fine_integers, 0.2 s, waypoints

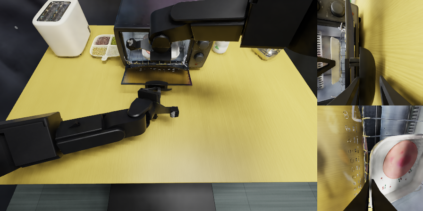R 639 16 102, 41 0 -91, 91 -1 41, 4. L 525 26 36, 86 -36 -37, -39 1 -92, 31. Base. Camera 217 25 470, 50 -1 -87, 0 -100 1
63945,1599,10192,19965,19799,4244,363,52538,2623,3578,-13650,17564,-13114,3104,0,0,0

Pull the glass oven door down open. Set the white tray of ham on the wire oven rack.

64096,1572,10166,19977,19749,4237,0,52539,2625,3578,-13654,17558,-13107,3026,0,0,0
